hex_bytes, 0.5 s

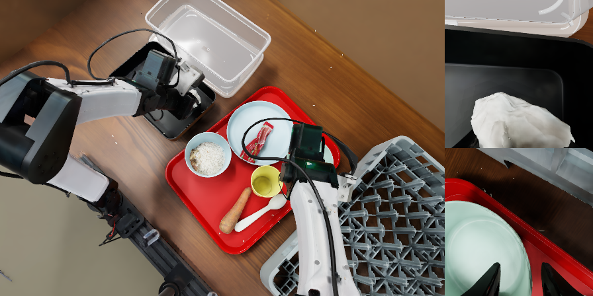R 224 709 119, 40 91 11, -23 22 -95, 31. L -76 750 346, 49 82 28, 72 -20 -67, 39. Camera 772, 1 96 27, 100 -1 0

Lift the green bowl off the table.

7C97F6889800800800AEB8008008008008008009C8
